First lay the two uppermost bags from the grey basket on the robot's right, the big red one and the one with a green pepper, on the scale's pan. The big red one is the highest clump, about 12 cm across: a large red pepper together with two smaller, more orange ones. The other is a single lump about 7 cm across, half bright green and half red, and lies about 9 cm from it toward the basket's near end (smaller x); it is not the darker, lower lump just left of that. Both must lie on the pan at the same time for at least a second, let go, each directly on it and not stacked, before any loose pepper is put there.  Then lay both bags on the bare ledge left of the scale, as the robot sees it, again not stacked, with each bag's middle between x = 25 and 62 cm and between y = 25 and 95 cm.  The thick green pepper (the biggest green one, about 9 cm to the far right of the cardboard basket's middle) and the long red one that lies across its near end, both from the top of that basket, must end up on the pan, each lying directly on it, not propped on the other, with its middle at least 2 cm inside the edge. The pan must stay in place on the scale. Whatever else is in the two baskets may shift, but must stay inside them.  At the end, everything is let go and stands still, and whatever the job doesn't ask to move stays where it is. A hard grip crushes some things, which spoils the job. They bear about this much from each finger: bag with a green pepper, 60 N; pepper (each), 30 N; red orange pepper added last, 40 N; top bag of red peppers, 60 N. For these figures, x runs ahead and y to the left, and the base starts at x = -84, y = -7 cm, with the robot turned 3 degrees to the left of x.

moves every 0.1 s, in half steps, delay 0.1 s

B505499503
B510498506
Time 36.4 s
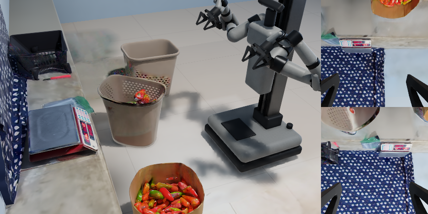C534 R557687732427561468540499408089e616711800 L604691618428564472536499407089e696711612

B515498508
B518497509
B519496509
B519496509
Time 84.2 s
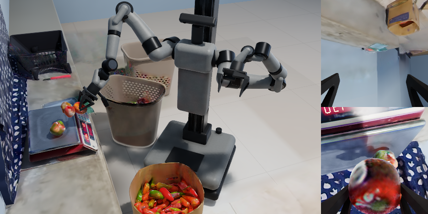C534 R400734585438566457537476410057e452643666 L571691550468564430591499458089e641711611

R539498453496498510500
R534500457497498508500
R548502434493496505500
R560498410493492509500
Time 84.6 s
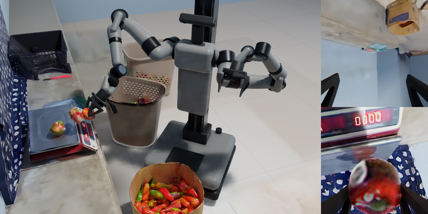C534 R410737576435562457539478410057e445656669 L571691550469564430591499458089e641711611

R559510412495492504500
R547518421498492501500
R533522430502494499500
R528522432502496499500
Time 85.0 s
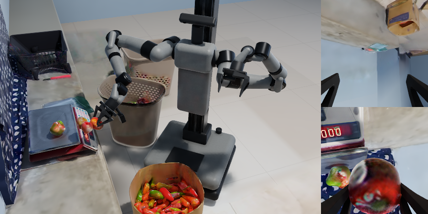C534 R422740560436560452546480413057e438685669 L571691550468564430591499458089e641711611

R531520413501494497500
R533518393503490497500e528608412
R530516376502488495500
R525512368504488494500
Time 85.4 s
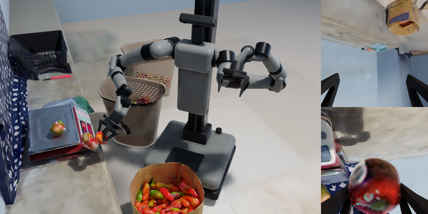C534 R430750543441566453550484415057e442712657 L571691550468564430591499458089e641711611

R517516367505488491500
R518520369504486490500
R515524381502488490500
R513528392502490490500e554496392
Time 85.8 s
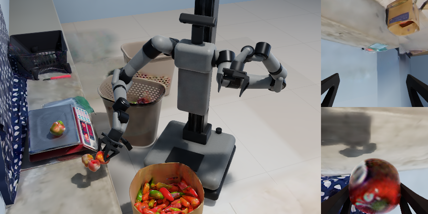C534 R433758519450573453555485418057e451718634 L571691550468564430591499458089e641711611

R512536410501492493500e554492408
R511542424501494491500
R504546453500496496500
R501544471
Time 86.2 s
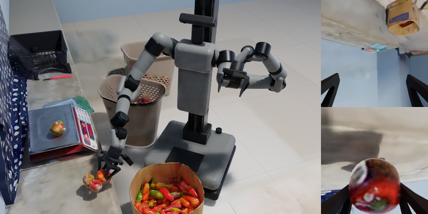C534 R436769504457577453559484421057e461718616 L571691550468564430591499458089e641711611

R496534486
R492520492
R490508498
R488504503
